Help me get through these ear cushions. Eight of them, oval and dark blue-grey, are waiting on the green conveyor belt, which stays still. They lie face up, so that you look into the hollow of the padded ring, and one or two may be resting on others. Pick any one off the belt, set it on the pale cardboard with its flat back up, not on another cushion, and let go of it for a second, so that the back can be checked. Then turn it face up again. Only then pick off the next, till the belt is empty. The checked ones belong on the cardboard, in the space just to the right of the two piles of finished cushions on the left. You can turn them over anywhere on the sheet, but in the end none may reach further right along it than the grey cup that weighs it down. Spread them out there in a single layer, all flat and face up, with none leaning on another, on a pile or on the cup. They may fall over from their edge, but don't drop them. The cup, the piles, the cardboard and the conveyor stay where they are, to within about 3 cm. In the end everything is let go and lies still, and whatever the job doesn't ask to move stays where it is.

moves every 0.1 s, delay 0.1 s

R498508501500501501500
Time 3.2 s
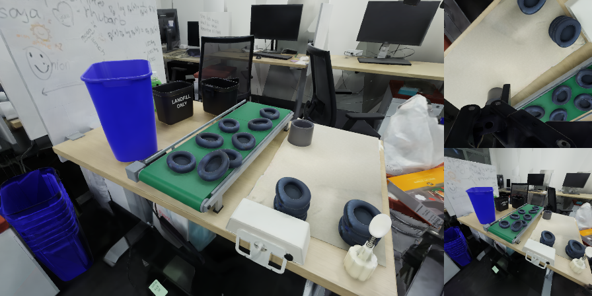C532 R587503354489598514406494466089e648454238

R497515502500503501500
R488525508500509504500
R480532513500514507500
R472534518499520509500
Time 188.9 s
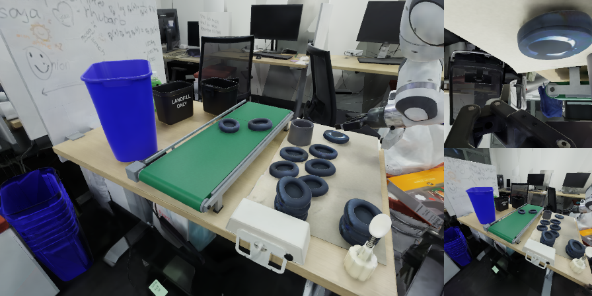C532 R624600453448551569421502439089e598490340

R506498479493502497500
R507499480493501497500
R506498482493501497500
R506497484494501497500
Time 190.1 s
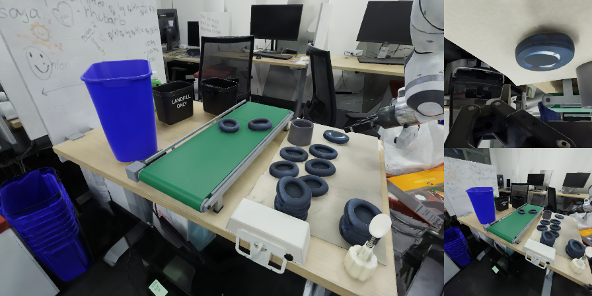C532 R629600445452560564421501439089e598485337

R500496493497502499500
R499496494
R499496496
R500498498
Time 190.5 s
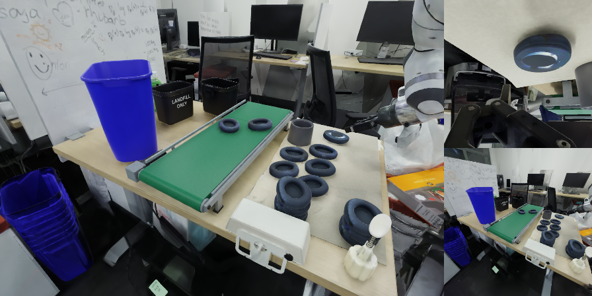C532 R629600444453562563420501440089e598483336

hold
hold
R500502501
R500502501
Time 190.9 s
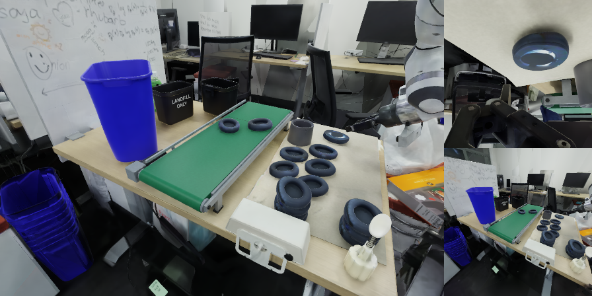C532 R629599443453562563420500440089e598482335

R500502501
R500502501
R500502501
R500502501
R500502501
R500502501
R500502501
R501502501
R501501501
R501501501
R501501501
R501501501
R502514504500499500500
R502526507
R501524508
R500527511502498500500
R498524514503498501500
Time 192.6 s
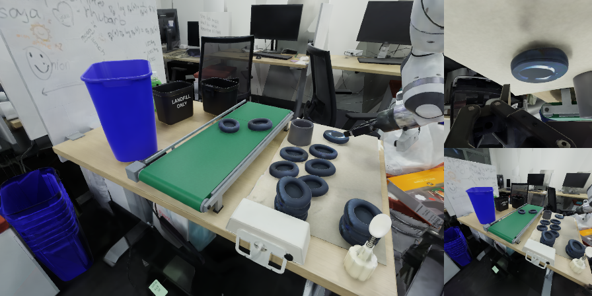C532 R629605443453563561420499440089e598485338

R496522515503498501500
R497516514504498501500
R496512514504498501500
R495508514504498501500
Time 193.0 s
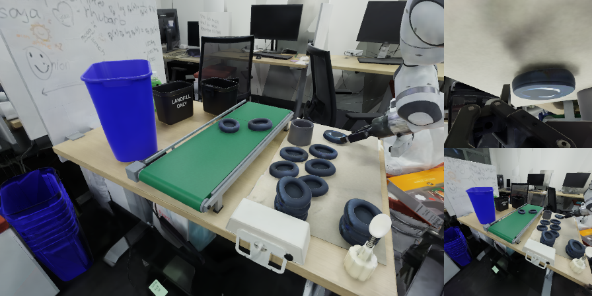C532 R628612445453564561421499439089e599491341

R494506513504498501500
R494505512504499502500
R496503510504499502500
R496503511504499501500
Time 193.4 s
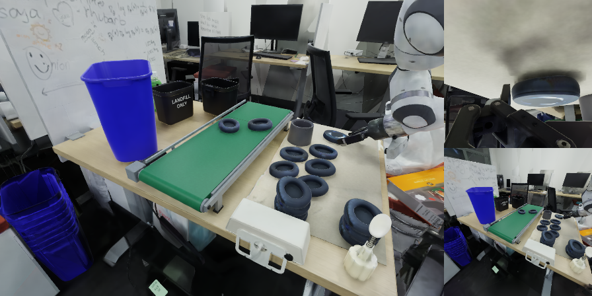C532 R627615447452564560421499438089e599494342

R496502511504499501500
R495502512504500501500
R496502511503500501500
R498501509503500501500
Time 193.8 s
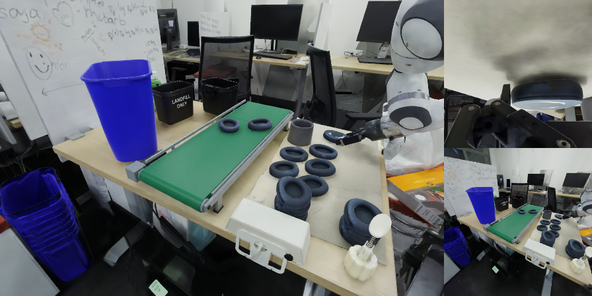C532 R625616448452563560422499438089e598496343

R500499508503500501500
R501498507503501501500
R501497506503501501500
R500497506503501501500
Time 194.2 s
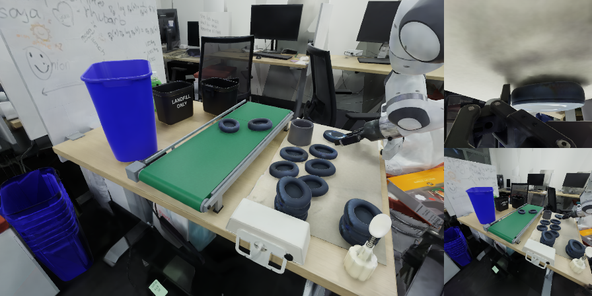C532 R625617449452563561422499438089e598496343

R500498505
R500499503
hold
hold
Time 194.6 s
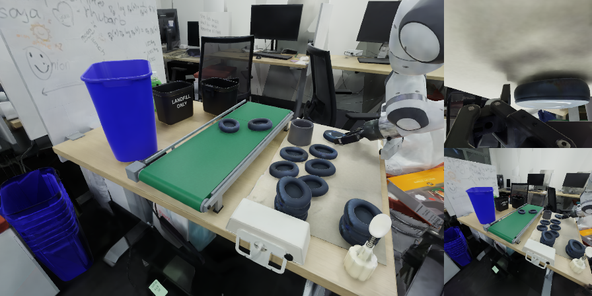C532 R625617451452562562421500439089e599497343

hold
hold
hold
R499499499500499501466
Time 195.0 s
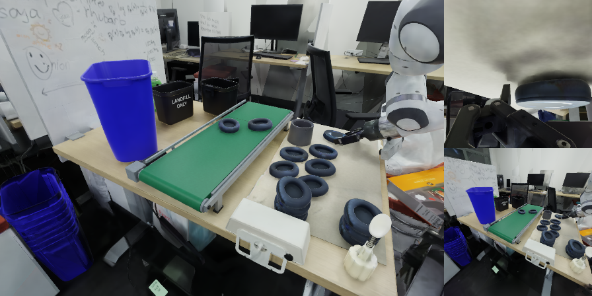C532 R625617451452562562421501439089e599497343

R499499499500499501466
R500499499500499500470
R500500499500500500479
R500493499499500500481
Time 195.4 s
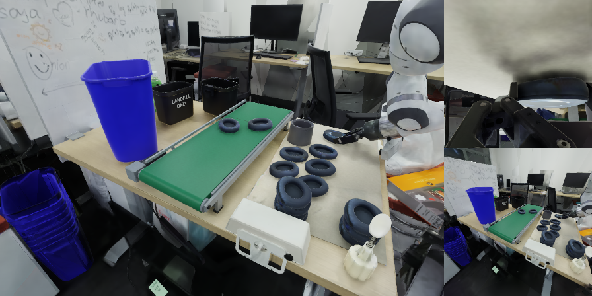C532 R625616451451561562421500438075e599497344

R500485499499500500481
R498473495497501503481
R496461490494503506490
R493461480489506511490
R490466471485509516490
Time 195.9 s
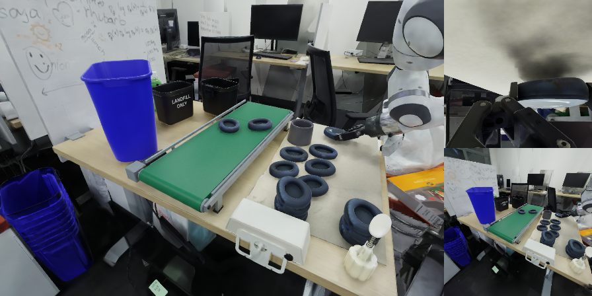C532 R625612451450561562421497439075e600494343

R487474463483510519490
R485480460481511520490
R484483458480511520490
R482483459479511521490
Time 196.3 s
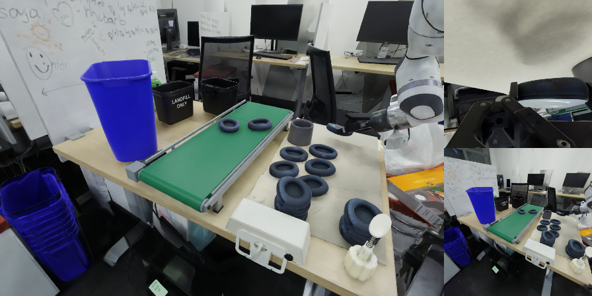C532 R623606445446561558418476449075e602486339

R482482459479511521490
R482482460479511521490
R483481460479511520490
R483481460479511520490
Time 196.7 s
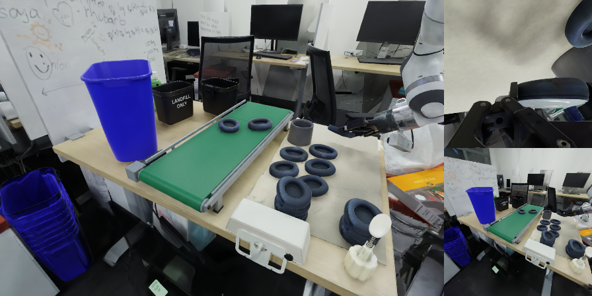C532 R620603437440561552420452464075e604480336

R484481460478511520490
R484481461478511520490
R485482461478511520490
R485482461478510519490
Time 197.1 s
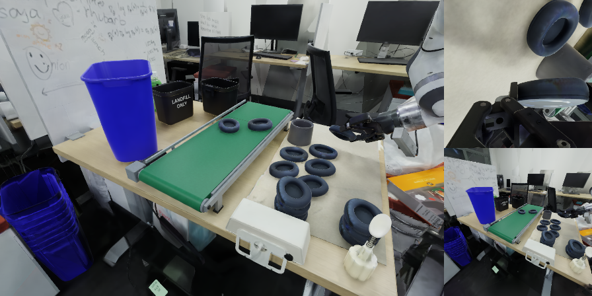C532 R616600428435559547427433484075e606474333

R485484460477510519490
R484485460476510519490
R484486460476510518490
R484487461475510518490
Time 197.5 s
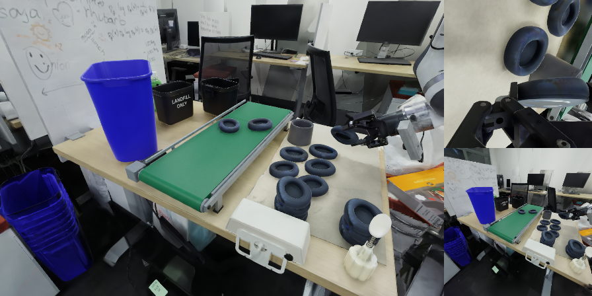C532 R613597420429557542439421505075e609470330

R485488461475510518490
R485488461475510517490
R486489461475510517490
R485489460474509516490
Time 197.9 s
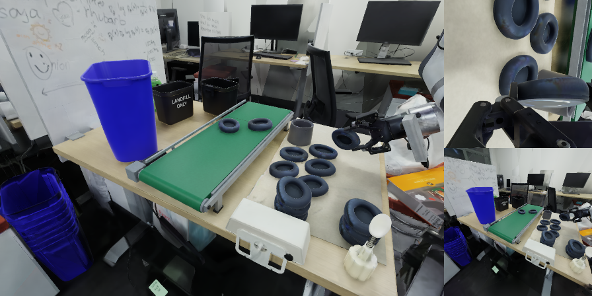C532 R609596412424554537454416529075e612467328

R485490460474509516490
R485490461473509516490
R485490461473509516490
R485490461473508515490
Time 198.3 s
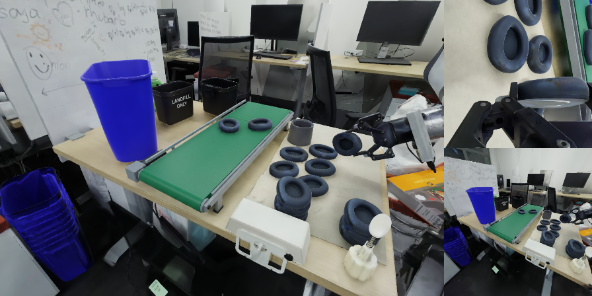C532 R606595403420551532469420551075e614465326

R485490461472508515490
R485490461472508515490
R485490461472508514490
R486490461472507514490
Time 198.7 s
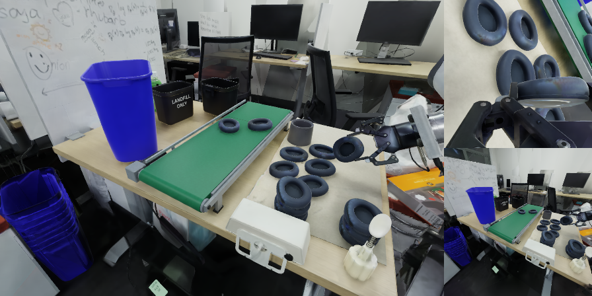C532 R603594395415546526484431571075e615464325

R486491461471507513490
R486492461471507513490
R486494461470507513490
R486496461470506513490
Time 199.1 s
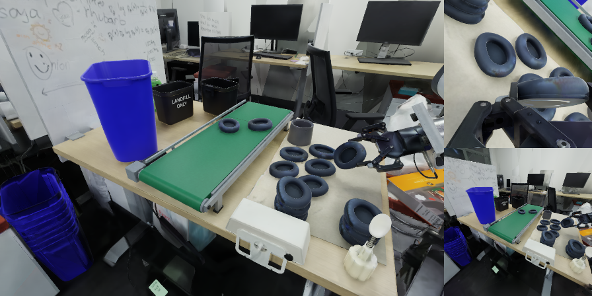C532 R599593386412542521497450586075e617463324

R486497461470505512490
R486498462470505512490
R487502462469505511490
R488505463470504511490
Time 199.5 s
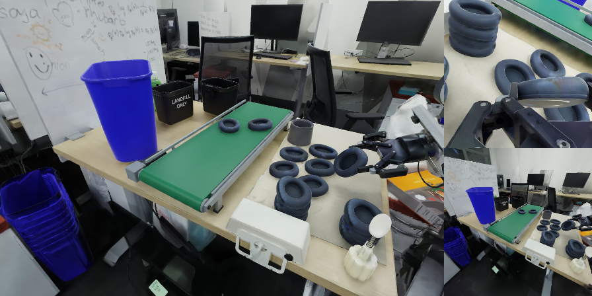C532 R596593378408536517507473596075e618463325

R491505469476503508490
R494510477482501505490
R496513483487500503490
R497515486490500503490
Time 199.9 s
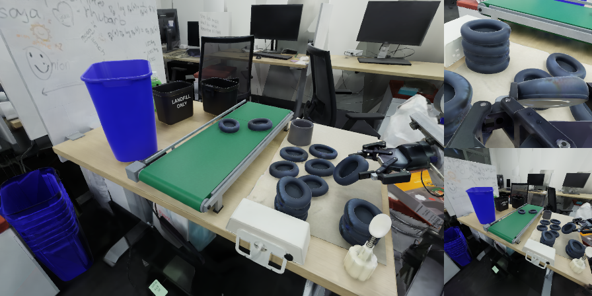C532 R593595372406532514511491599074e618465327

R498514489491500502490
R499514492492500502490
R499513495494500501490
R499512496494500501490
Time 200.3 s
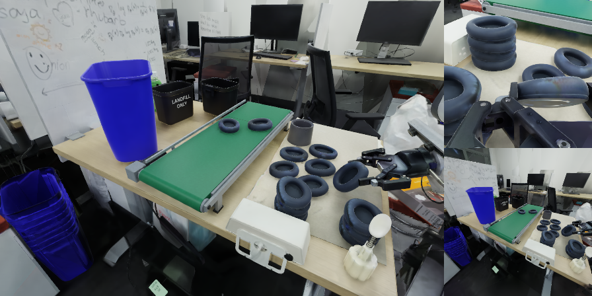C532 R593598370406532512511495599074e618467330

R499512497495500501490
R498510497496501502490
R498508497496501502490
R499505497496501501490
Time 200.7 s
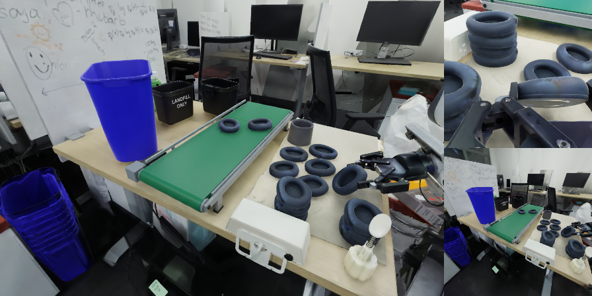C532 R593601369406532511511497599074e617470332

R499504497497500501490
R499502497497500501490
R499502497497501501490
R499502497497501501490
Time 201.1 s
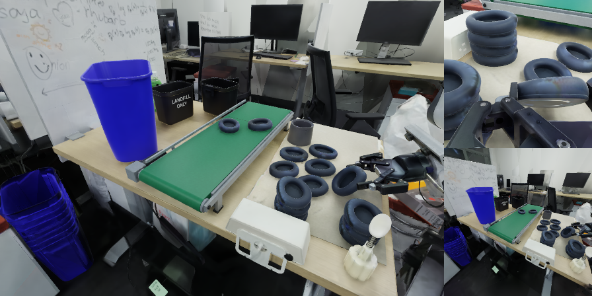C532 R593601369406531511511497599074e617471333

R499501498
hold
hold
hold
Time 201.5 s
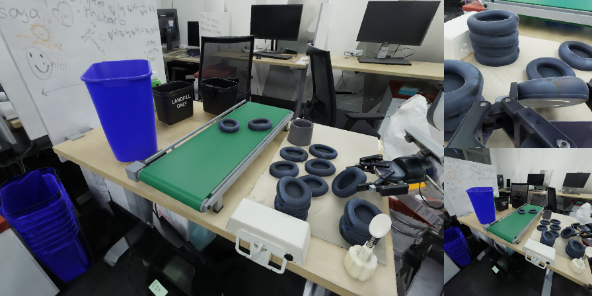C532 R593602369406531511511499599074e617471333

hold
hold
hold
R500499500500500500515
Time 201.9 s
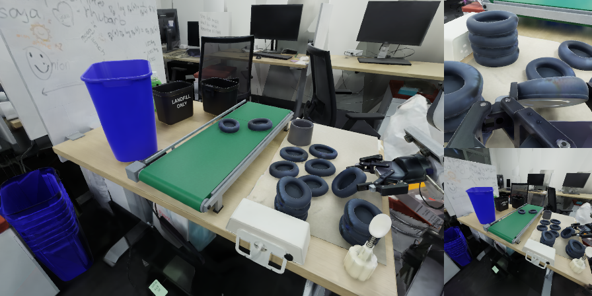C532 R593602369406531511512500599074e617471333

R500499500500500500515
R500499500500500500515
R500499500500500500507
hold
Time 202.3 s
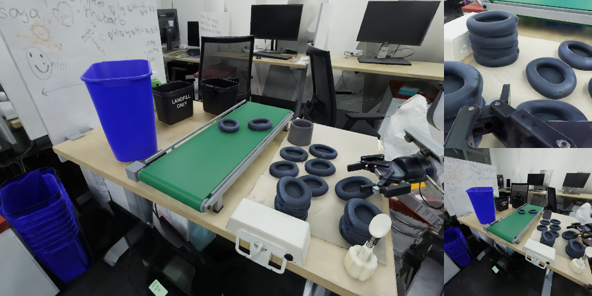C532 R593602369406531511512500599089e617471333

hold
hold
R500491500
R500483500
R497473505501499498500
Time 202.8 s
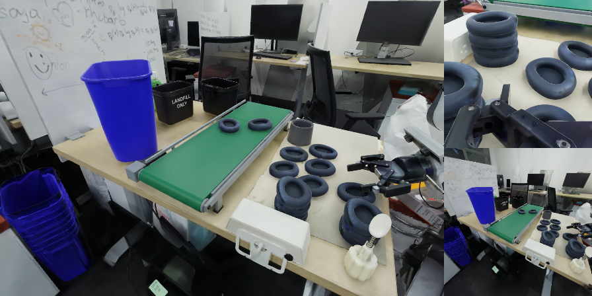C532 R592602369406531511512500599089e617471333

R495465508501498497500
R490471516501496494500
R485480523501495491500
R481490528500494489500
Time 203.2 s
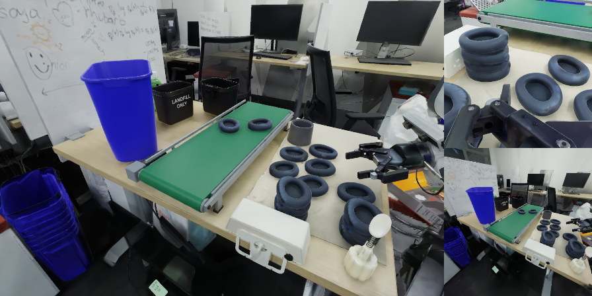C532 R591593375406531512512499599089e618466328

R480497532500493488500
R480501535500492488500
R480504537500492488500
R480505537500492487500
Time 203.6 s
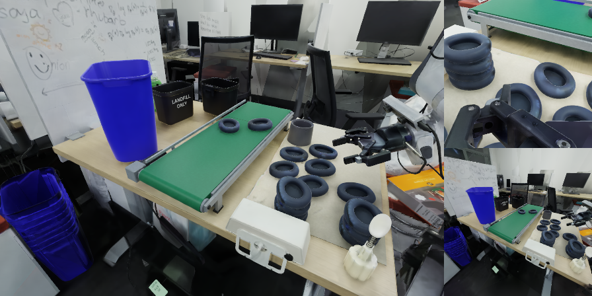C532 R584590385408538508508497600089e615463324

R481506538500492487500
R481508538500491487500
R482509539500491487500
R482512539500491487500
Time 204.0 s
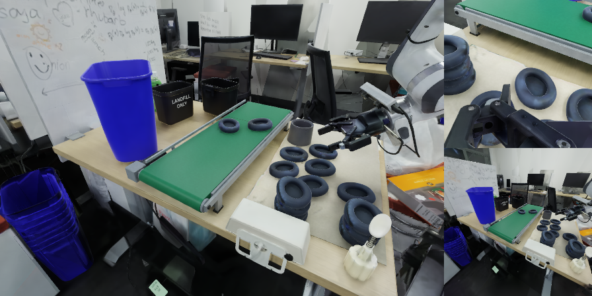C532 R578587397411545504502496600089e612463324

R482513540500491487500
R482514541500491487500
R481514542500491487500
R481514543500491487500
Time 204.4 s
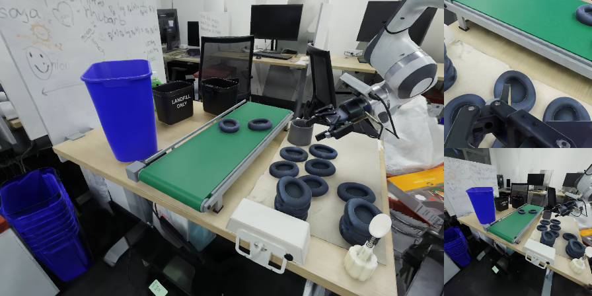C532 R572586409414552498495495600089e608467326

R481514543500491488500
R481514544500491488500
R481514544500491488500
R480513544500490488500
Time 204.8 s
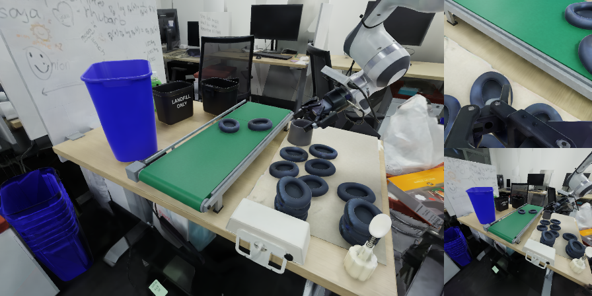C532 R566585420419558493489496599089e605473331

R480512544500490488500
R480512544500490489500
R481511543499490490500
R487512532499491492500
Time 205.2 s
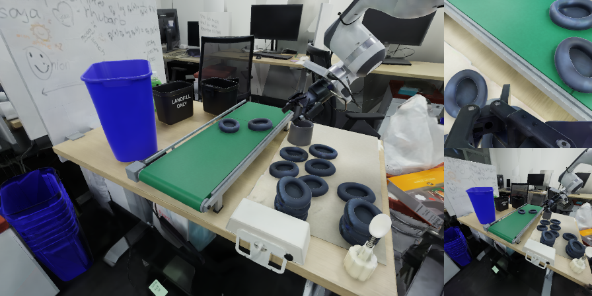C532 R559584433425565489482496598089e602481336

R489512528499492493500
R491512525499492494500
R490510523499493494500
R491509520499493494500
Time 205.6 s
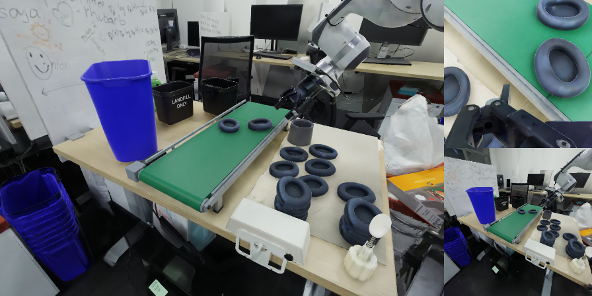C532 R556585441429569485478498597089e602490341

R493510514499494495500
R494509511499494496500
R494508509499495496500
R495507509499495496500
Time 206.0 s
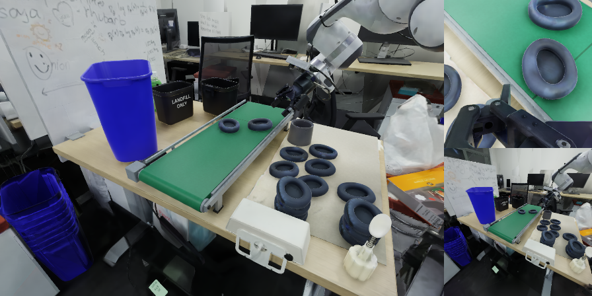C532 R554585446431570483475499597089e602496344

R494507508499495496500
R494507508499495496500
R494507508499495496500
R495508506499495496500
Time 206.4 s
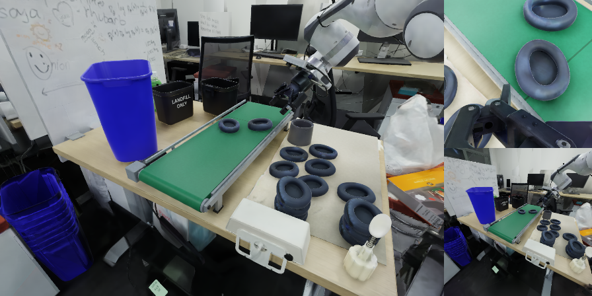C532 R553584449432571482474500596089e603500346

R496509503500495497500
R497509501500496497500
R498509499500496497500
R498508498499496497500
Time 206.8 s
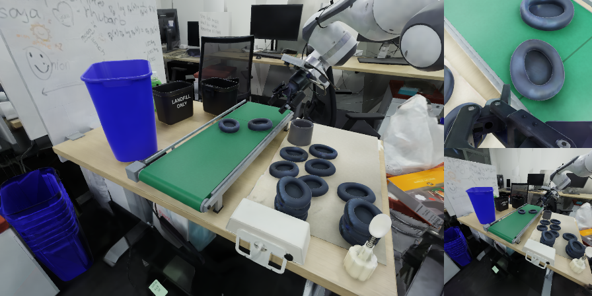C532 R552584450433572481473500596089e604503348

R498508497499497498500
R498507498500497498500
R499505499
R499502499
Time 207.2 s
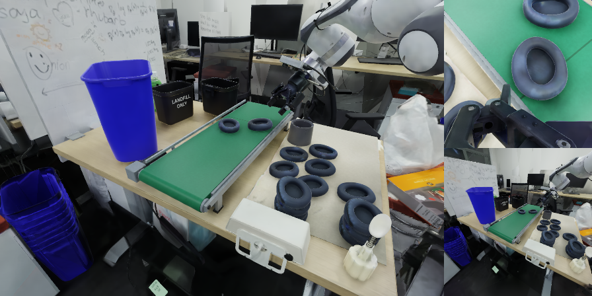C532 R552586450435573479470501595089e605505348

hold
hold
hold
hold
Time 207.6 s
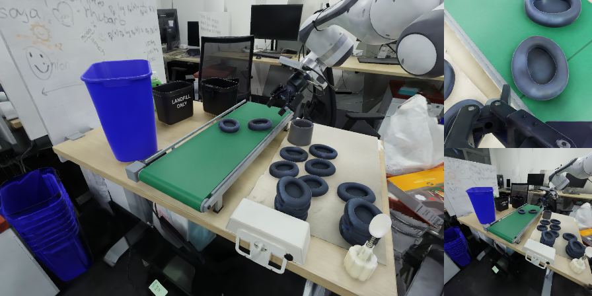C532 R552586450435573479469501595089e605506349

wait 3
R495508496
R489516493500501500500
R490516493
R488520494
R488521496502502499500
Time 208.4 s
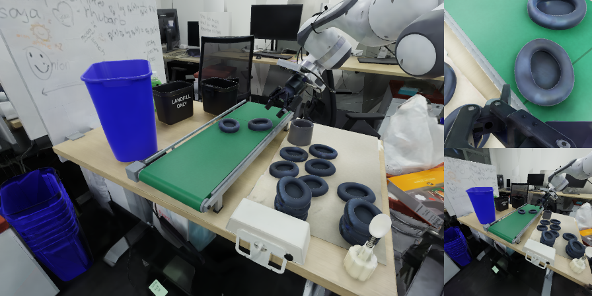C532 R549588448435572477469502595089e604506349

R487521497503503499500
R490517499503503500500
R491514499503502500500
R492512500503502500500
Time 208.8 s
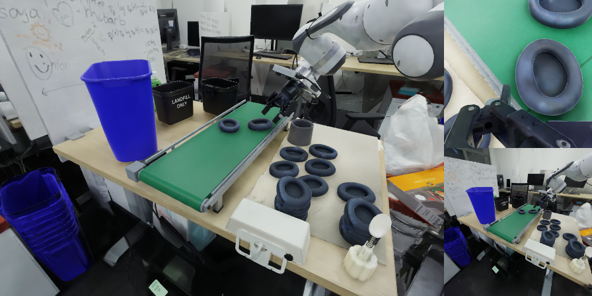C532 R546593446435573477470503595089e602507348

R493511501503502500500
R493511501503502500500
R492512501503501500500
R491512501503501501500
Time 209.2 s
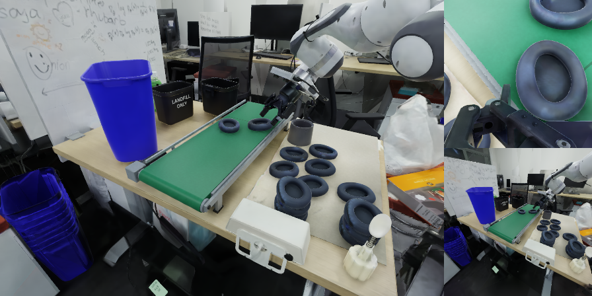C532 R544595445435573477470503595089e601507348

R492511502503502501500
R494509503503502500500
R496507504504502500500
R497505504503502500500
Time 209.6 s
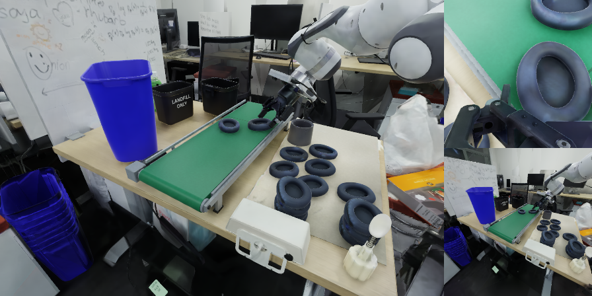C532 R543596445435573477470503595089e600508348

R498505504503502501500
R498505504503502501500
R498504503503501501500
R499503501
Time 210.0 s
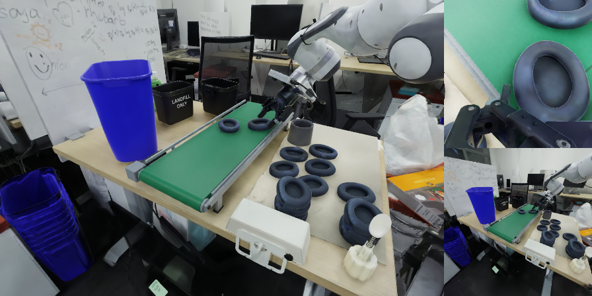C532 R542597446435573479471502596089e600508348

hold
hold
R502498500
R501497500
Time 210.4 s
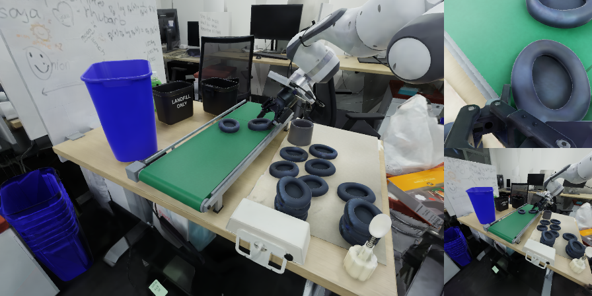C532 R542598446434573480471500596089e599508347

R501497499
R500497499
R500498498
R500498498
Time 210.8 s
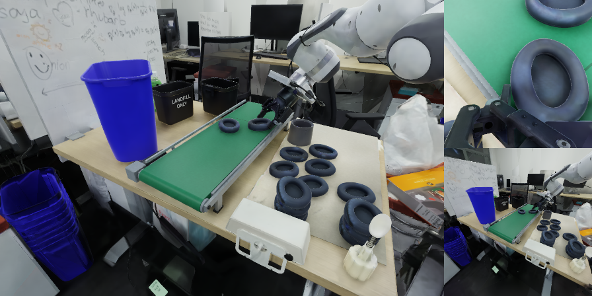C532 R542598446435573480471500596089e599508347

hold
hold
hold
hold
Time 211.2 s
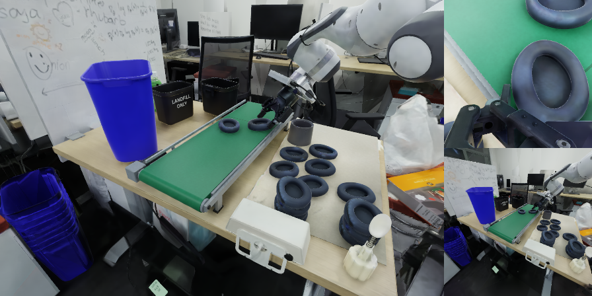C532 R542598446435573480471500596089e599507347

hold
hold
R500500500500500500466
R500500500500500500466
R500500500500500500470
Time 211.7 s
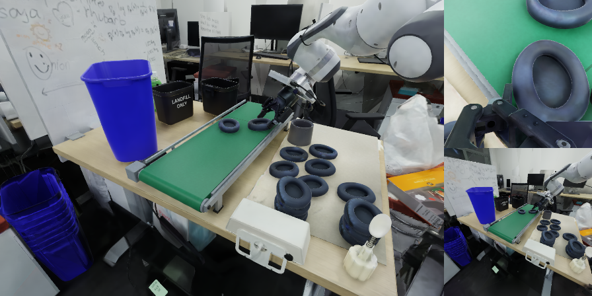C532 R542597446435573480471500596082e599507347

R500500500500500500478
R499493500500500500479
R500485500500500500479
R504474500505500499479
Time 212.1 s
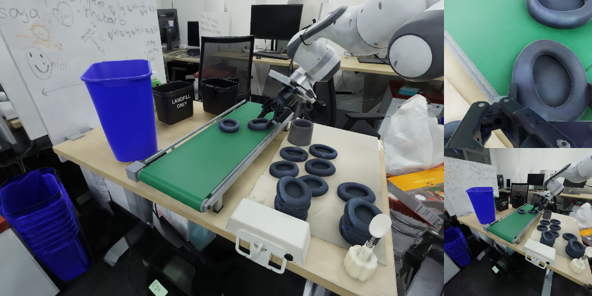C532 R542597446434573480471500596077e599506347

R509466500510500498490
R517470499517499496490
R522477497522499495490
R525486494524499494490
